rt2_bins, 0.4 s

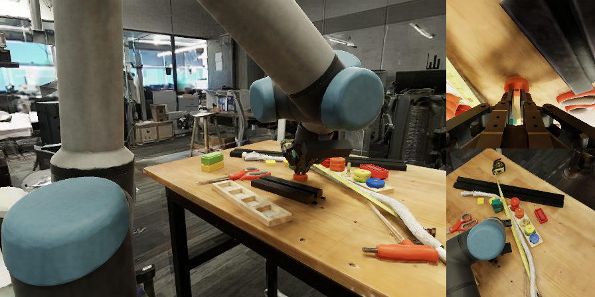R 527 67 33, 34 45 -82, -80 60 0, 10. Camera -40 -308 244, 62 75 -23, 77 -64 -3

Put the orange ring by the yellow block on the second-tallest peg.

0 130 130 133 98 146 143 120
